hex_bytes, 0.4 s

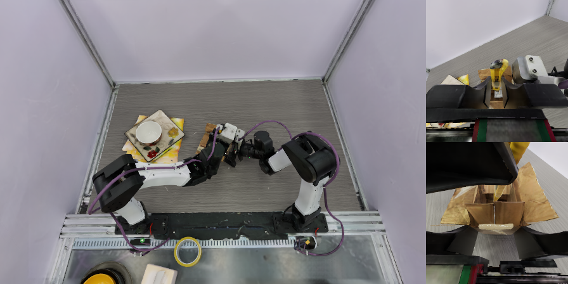R 23 894 480, -91 24 34, 34 -6 94, 80. L 6 776 485, 28 16 95, 91 26 -31, 23. Camera 944, -3 86 50, 100 3 0

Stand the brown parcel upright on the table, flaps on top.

7EF7F78017F97F17FD89B8077FE7FE8078087FCFFF
